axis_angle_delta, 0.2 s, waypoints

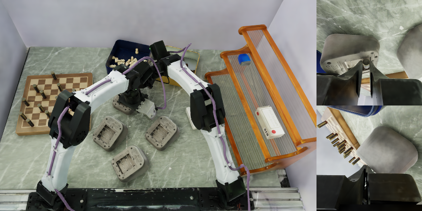R 458 54 80, 11 72 -69, -38 -61 -70, 0. L 379 66 62, 9 -7 -99, -84 53 -12, 14. Camera -171 -6 968, 51 -5 -86, -2 -100 5

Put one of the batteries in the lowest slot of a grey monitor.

right position: -0.5 -1.5 -2.6; rotation: -0.85 0.41 -0.32 2.0
left position: -0.1 0.2 -0.3; rotation: 0.61 0.65 -0.45 0.5; gripper: 0.0
